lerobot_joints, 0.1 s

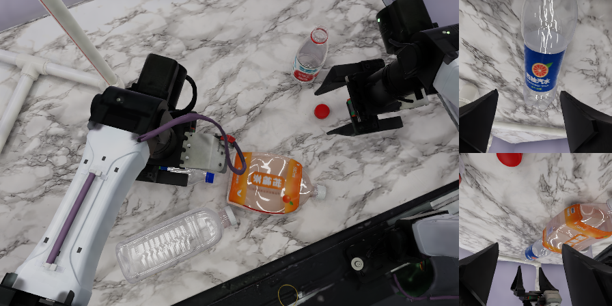R joints -11 85 61 -61 -17 90, 278 -270 121, 13 28 -95, -98 18 -9, 74. L joints -39 122 108 -72 2 81, 347 59 105, 3 -6 -100, -85 52 -6, 74. Camera 135 -3 777, 22 -10 -97, -41 -91 0
{"right_j1.pos": -10.7, "right_j2.pos": 85.3, "right_j3.pos": 61.4, "right_j4.pos": -60.9, "right_j5.pos": -16.9, "right_j6.pos": 89.5, "right_grip.pos": 83, "left_j1.pos": -39.3, "left_j2.pos": 121.7, "left_j3.pos": 107.7, "left_j4.pos": -71.7, "left_j5.pos": 1.9, "left_j6.pos": 81.0, "left_grip.pos": 84}

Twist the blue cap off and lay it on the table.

{"right_j1.pos": -10.6, "right_j2.pos": 84.2, "right_j3.pos": 62.8, "right_j4.pos": -62.0, "right_j5.pos": -18.3, "right_j6.pos": 88.3, "right_grip.pos": 83, "left_j1.pos": -40.1, "left_j2.pos": 121.8, "left_j3.pos": 103.7, "left_j4.pos": -71.4, "left_j5.pos": -0.2, "left_j6.pos": 82.7, "left_grip.pos": 83}
